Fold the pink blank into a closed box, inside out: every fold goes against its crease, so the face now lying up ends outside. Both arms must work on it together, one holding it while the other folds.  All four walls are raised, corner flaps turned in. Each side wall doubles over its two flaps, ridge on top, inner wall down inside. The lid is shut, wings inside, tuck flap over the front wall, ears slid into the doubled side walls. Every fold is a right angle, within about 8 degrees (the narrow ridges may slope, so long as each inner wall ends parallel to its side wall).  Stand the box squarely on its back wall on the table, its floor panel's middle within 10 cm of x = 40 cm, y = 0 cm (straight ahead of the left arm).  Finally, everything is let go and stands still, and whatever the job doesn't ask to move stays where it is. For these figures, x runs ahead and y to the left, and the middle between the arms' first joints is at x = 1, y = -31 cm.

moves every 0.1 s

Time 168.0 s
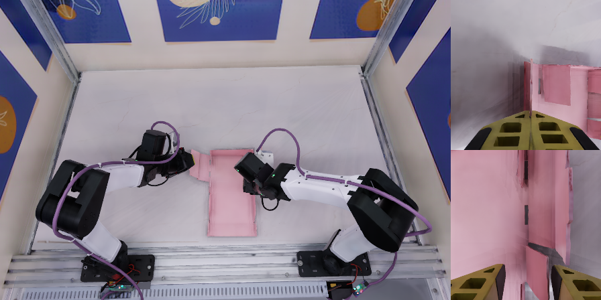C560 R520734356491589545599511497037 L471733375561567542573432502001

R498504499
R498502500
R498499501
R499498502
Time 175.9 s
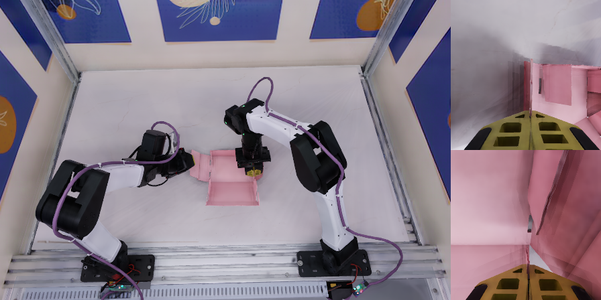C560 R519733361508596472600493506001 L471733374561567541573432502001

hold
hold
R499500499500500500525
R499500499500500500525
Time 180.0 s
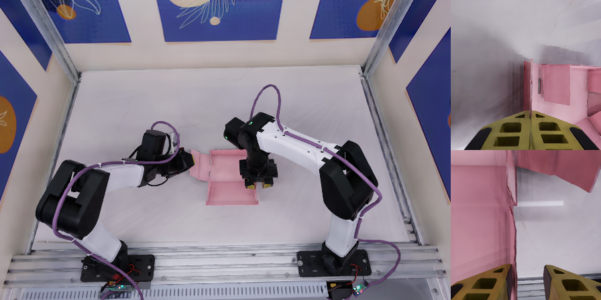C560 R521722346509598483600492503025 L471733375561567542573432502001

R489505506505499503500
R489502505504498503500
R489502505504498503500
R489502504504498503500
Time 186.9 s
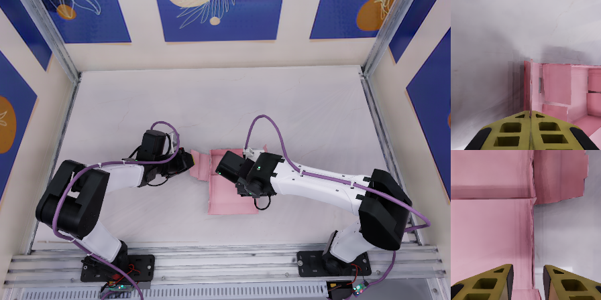C560 R517718345504593537600496499025 L470733375561567542573432503001

R509493464487500501500
R507495469489500502500
R506495473490500502500
R504494473491500503500
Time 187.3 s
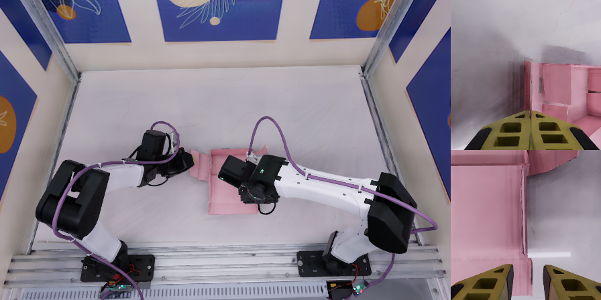C560 R519717339504596529600496499025 L470733375561567542573432503001

R504493475492500503500
R503494477493500503500
R503494478494500503500
R503494479494500503500
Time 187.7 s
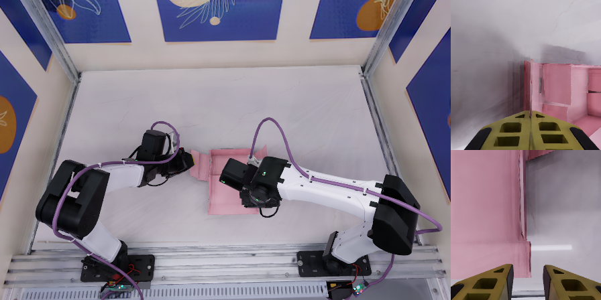C560 R519716335503597525600498499025 L470733375561567542574432503001

R504495479494500502500
R505496481494500502500
R504496484495499501500
R504496487496499501500
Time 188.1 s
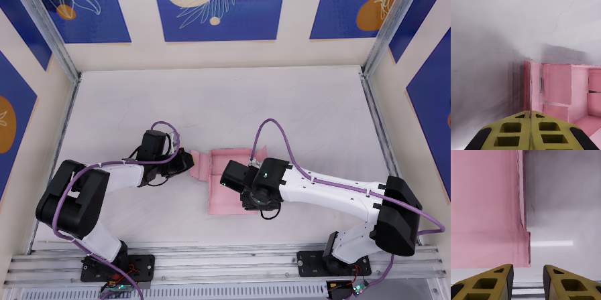C560 R519716332502597523600498499025 L470733375561568542574432503001

R504497488496499501500
R503496489497499502500
R503496489497499502500
R503497491
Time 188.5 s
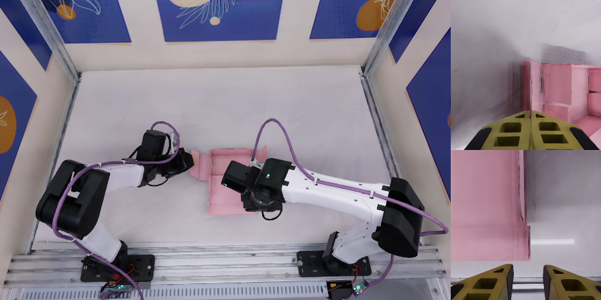C560 R519715331501598522600500499025 L470733375561568542574432503001

R503500493
R503503496
R502503498
R502503499
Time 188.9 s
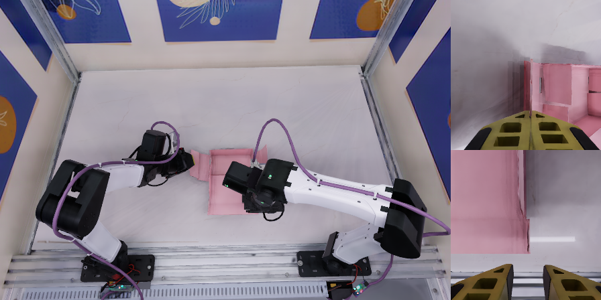C560 R520714330500598520600500500025 L470733375561568542574432503001

R502503500
R502503500
hold
hold
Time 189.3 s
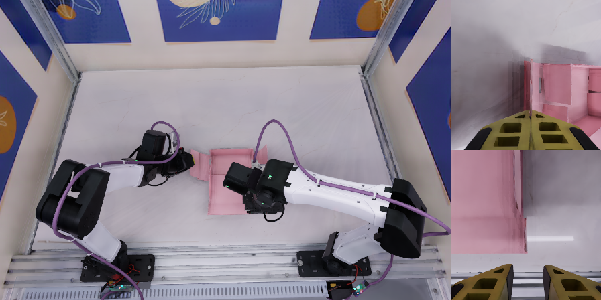C560 R520715329501598520600499500025 L470733375561567542574432502001

hold
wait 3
R499508503
R499514505499500500500
R498518507
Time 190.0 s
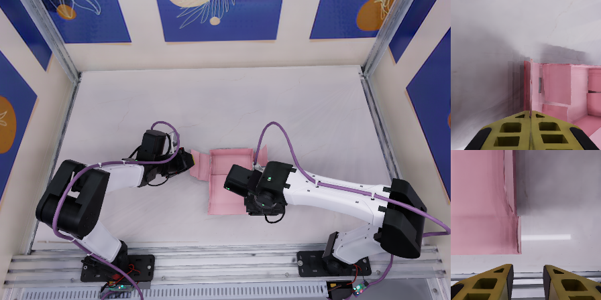C560 R522717328503598518600497500025 L470733375561567542574432502001

R493512507
R491512509
R491512509
R493514509499499502500
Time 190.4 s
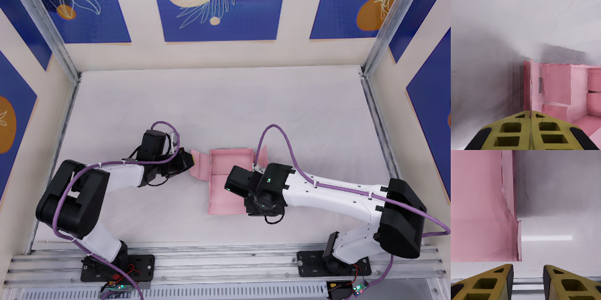C560 R522720329502598518600498499025 L470733375561567542574432502001

R493514509
R492513509
R492514509
R493512508
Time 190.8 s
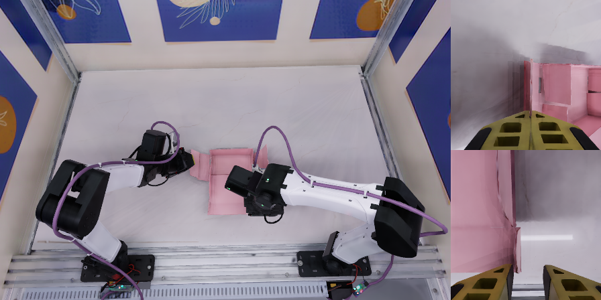C560 R522723330502598518600498500025 L470733375561567542574432502001

R493509508
R493506507
R493505507
R494505506
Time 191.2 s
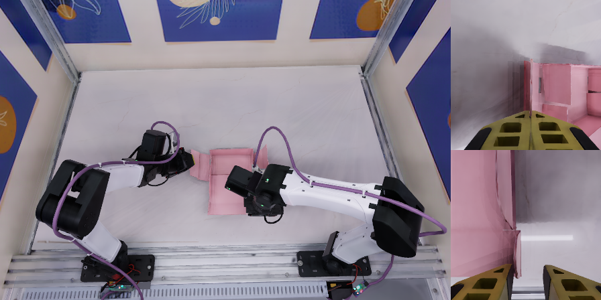C560 R522724330501598517600499500025 L471733375561567542573432502001

R494505506
R495504505
R496502503
R498501502
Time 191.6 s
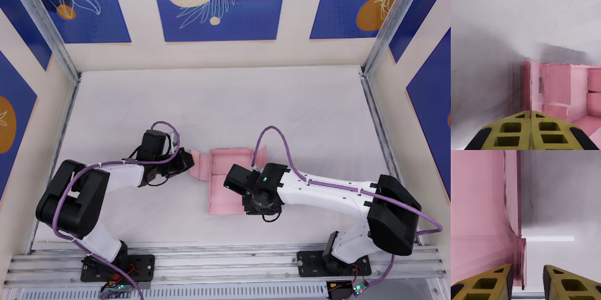C560 R520725331501598517600499500025 L471733375561567542573432502001

hold
hold
hold
hold
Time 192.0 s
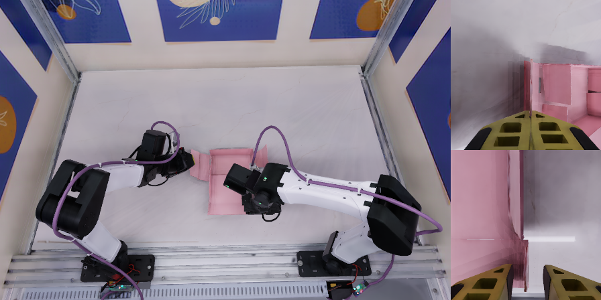C560 R520725332500598518600500501025 L471733375561567542573432502001

R501500499499500499475
R501500499499500499475
R500500500499500499491
hold
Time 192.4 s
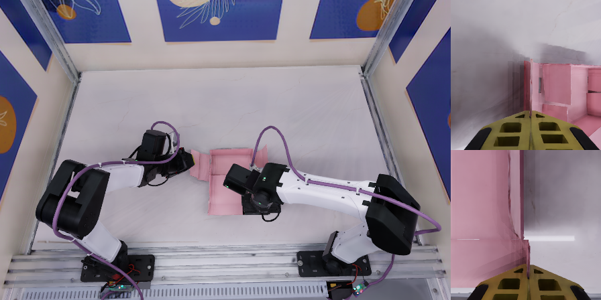C560 R520726332501599517600499501000 L471733375561567542573432502001

hold
R500498500
R500497500
R500497500
R500497500
R500497500
R500498500
R500498500
R500498500
hold
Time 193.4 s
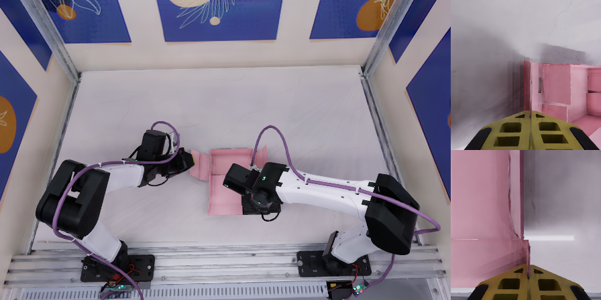C560 R520725332501599517600499501000 L471733375561567542573432502001

hold
hold
R500499500500500501530
R500500500500500500530
R500500500500500500520
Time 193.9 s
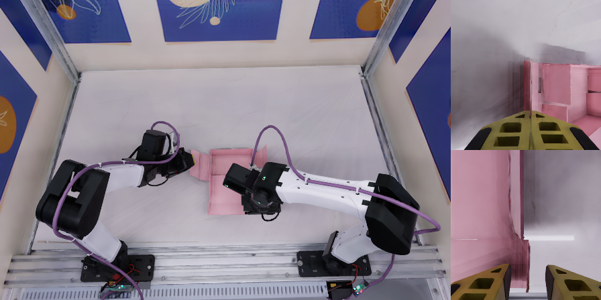C560 R520725332501599517600499501029 L471733375561567542573432502001

hold
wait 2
R501479498
R503459497
R509456509501500504500
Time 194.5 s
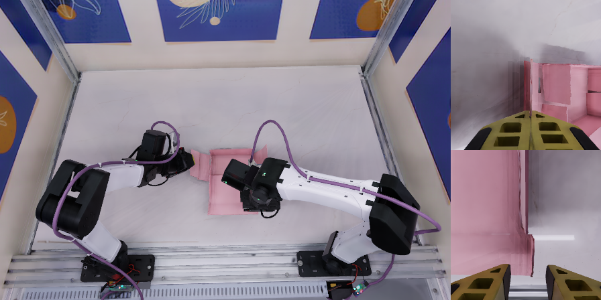C560 R519718333499598518600501501029 L471733375561567542573432502001

R519465519502500507500
R527481523501500506500
R525490527501498507500
R520495528501495508500
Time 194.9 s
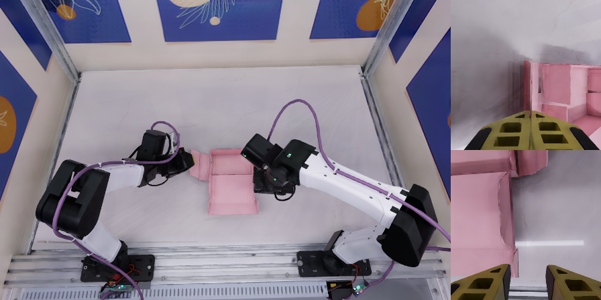C560 R527710342492598520599509495029 L471733375561567542573432502001

R516497530502494510500
R510500534503493512500
R503502537504493513500
R498503538505493513500
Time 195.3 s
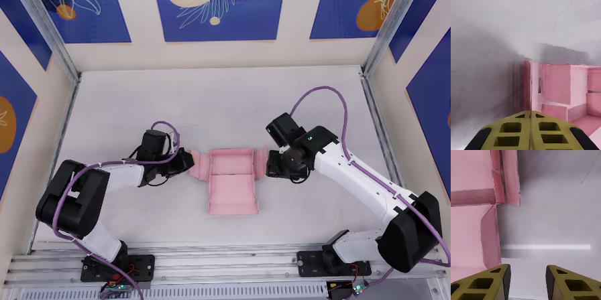C560 R534708353485597521598517493029 L471733375561567542573432502001

R493504529505493511500
R490506527505493510500
R489506525505494509500
R491506526504495509500
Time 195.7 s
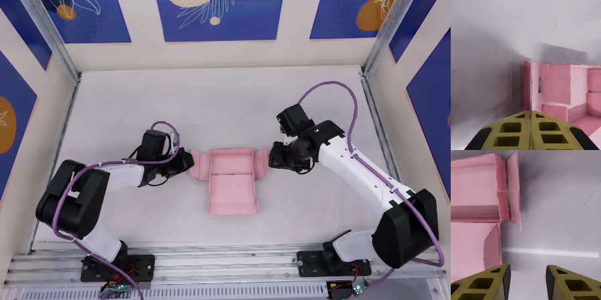C560 R535709359478595522597524496029 L471733375561567542573432502001

R491506525504496508500
R490504523505496508500
R490502521505496507500
R490500520506496507500
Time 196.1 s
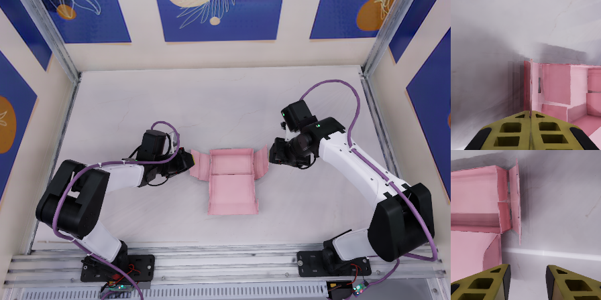C560 R536711363474594522596527496029 L471733375561567542573432502001

R491501520505497507500
R491500521505497507500
R491500520505498506500
R490499517506497505500
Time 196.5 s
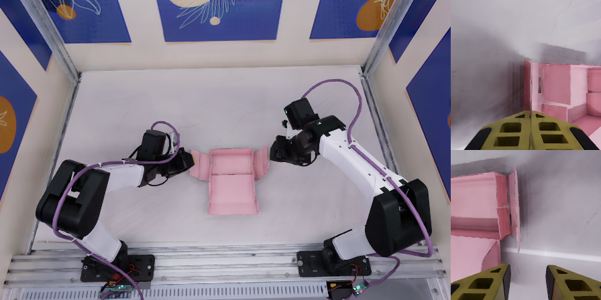C560 R536712365472594521595530496029 L471733375561567542573432502001

R489496515506497505500
R490496514506498505500
R490496513505498504500
R491496513505498504500
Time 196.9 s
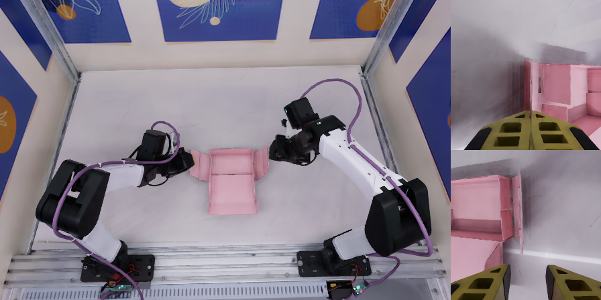C560 R536712366470593522595531498029 L471733375561567542573432502001

R492497512505498503500
R494497509504499503500
R496498506503499502500
R498499503
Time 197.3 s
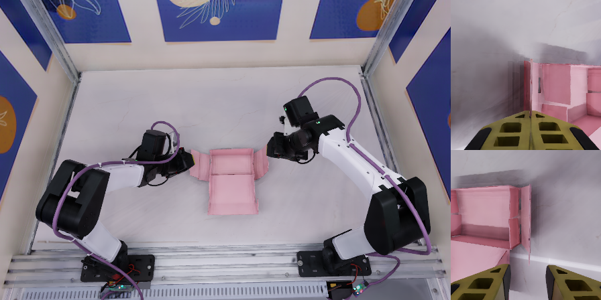C560 R534711369467591525594534500029 L471733375561567542573432502001

hold
hold
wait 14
R497513503
R494523508499500501500
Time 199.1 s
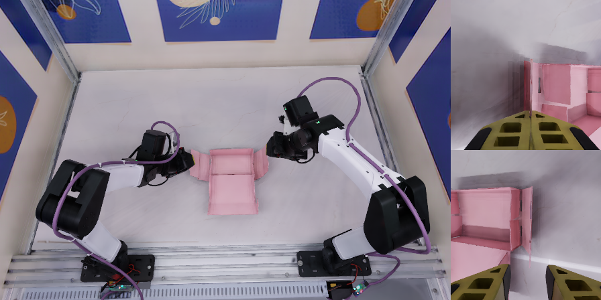C560 R533712369467591525594534500029 L471733375561567542573432502001

R494523508
R493525508500500503500
R492521508502500504500
R492521509502500504500
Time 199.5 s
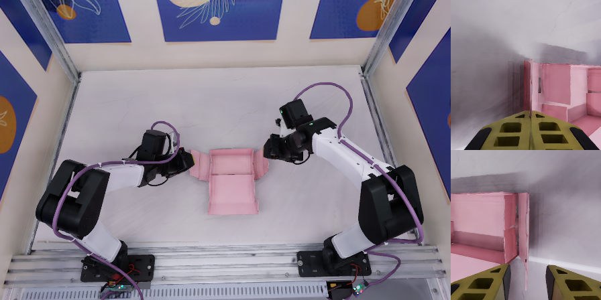C560 R532718371467591524594534500029 L471733375561567542573432502001

R493519508502500503500
R493515507502500503500
R493512506
R494512504
